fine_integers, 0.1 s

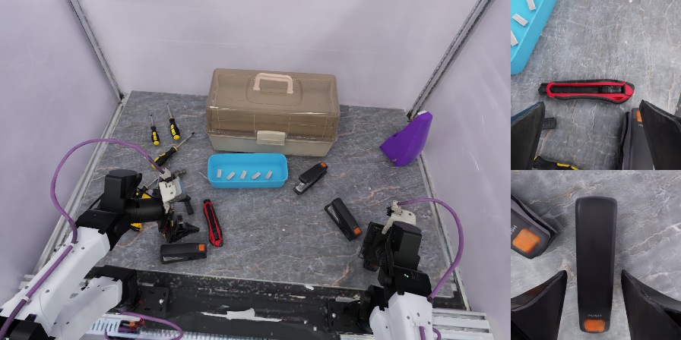R 177 -342 48, 68 -17 -71, -25 -97 0, 54. L 203 164 131, 37 -83 -42, -91 -41 0, 89. Camera -127 -19 854, 55 3 -83, 7 -100 1
17714,-34192,4824,28018,-3491,11454,5372,20252,16411,13145,18866,-12140,12033,8855

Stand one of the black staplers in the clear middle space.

17919,-34283,4828,27947,-3696,11479,5390,20252,16411,13145,18864,-12136,12024,8854
